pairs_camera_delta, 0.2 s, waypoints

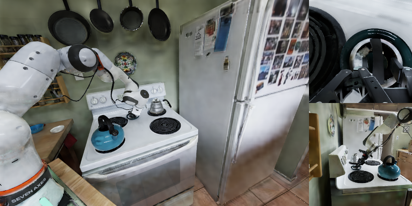R -191 104 1061, -37 48 79, 80 -28 54, 42. Camera 502, -8 -93 -37

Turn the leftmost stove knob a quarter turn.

position x=-7 y=-39 z=-23 rotation rx=+0.4 ry=-0.2 rz=+0.4 grip=-1
